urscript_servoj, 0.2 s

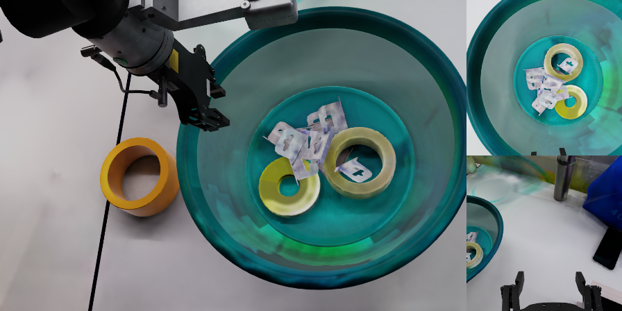R joints -25 40 57 -119 12 55 70, 365 -421 250, 75 30 -59, 39 -92 1, 70. L joints -115 19 125 -92 -82 50 -33, 418 24 154, 0 -16 -99, -99 -16 3, 31. Camera 172 -189 724, 29 30 -91, 10 -95 -28
servoj([-0.4306, 0.6990, 0.9967, -2.0811, 0.2152, 0.9549, 1.2160]) # right
rq_move(0) # right
servoj([-2.0079, 0.3291, 2.1882, -1.5995, -1.4332, 0.8668, -0.5701]) # left
rq_move(142) # left

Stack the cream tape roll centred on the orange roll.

servoj([-2.0035, 0.2709, 2.1928, -1.5602, -1.4464, 0.8430, -0.5706]) # left
rq_move(139) # left
